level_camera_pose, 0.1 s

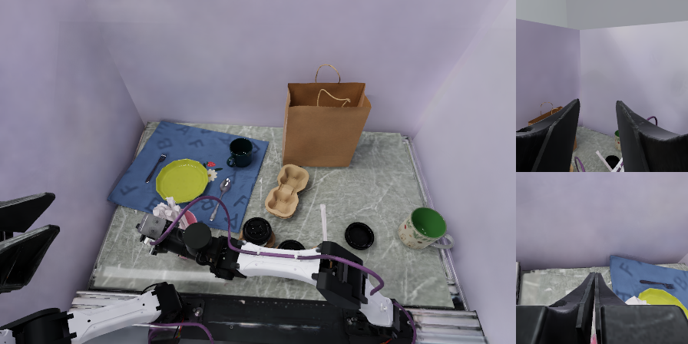R -292 668 286, -95 -9 31, 32 -29 90, 3. L -241 288 137, 72 -58 37, 46 0 -89, 41. Camera 935, 0 83 56, 100 0 0
R427667322405491531532471590003 L440572284572442537546500411041

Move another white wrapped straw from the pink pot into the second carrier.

R426659319405492531532471590000 L440572284572442537546500411040
